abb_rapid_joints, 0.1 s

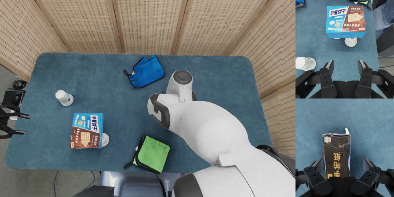R joints 28 29 -14 -124 12 152 -16, 547 -127 32, 1 -2 -100, -40 -92 2, 81. L joints 14 -6 31 -133 -20 106 95, 345 480 244, 3 -50 -87, -100 -7 1, 50. Camera 251 -3 873, 36 1 -93, 8 -100 2
T_ROB_R: MoveAbsJ [28.2,29.1,-14.4,-124.1,12.3,151.8,-16.5], vmax, fine, tool0;
T_ROB_R: g_MoveTo 81.2;
T_ROB_L: MoveAbsJ [14.3,-5.6,30.6,-132.5,-20.4,106.2,94.8], vmax, fine, tool0;
T_ROB_L: g_MoveTo 49.8;

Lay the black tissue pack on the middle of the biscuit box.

T_ROB_R: MoveAbsJ [27.0,30.3,-13.1,-122.8,13.8,151.9,-17.4], vmax, fine, tool0;
T_ROB_R: g_MoveTo 40.2;
T_ROB_L: g_MoveTo 49.9;
